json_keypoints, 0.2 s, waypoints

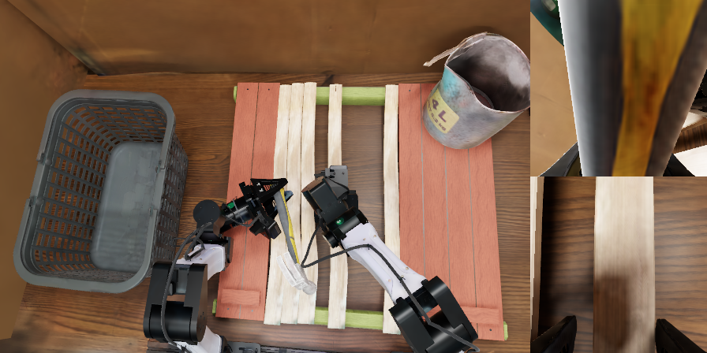R 389 -20 56, 48 2 -88, 3 -100 -1, 48. L 383 94 170, 47 -88 -1, -46 -23 -86, 38. Camera 156 7 1128, 26 13 -96, 4 -99 -13
{"right": {"points": [332.1, -22.8, 161.0, 388.4, 13.4, 55.8, 390.3, -54.3, 55.3]}, "left": {"points": [327.4, 199.8, 170.6, 370.3, 86.9, 144.6, 396.7, 100.4, 194.5]}}

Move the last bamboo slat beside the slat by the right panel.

{"right": {"points": [326.7, -27.9, 151.4, 381.5, 2.2, 44.9, 383.3, -56.4, 45.4]}, "left": {"points": [327.4, 199.7, 170.5, 379.0, 91.3, 161.0, 388.0, 96.0, 178.2]}}
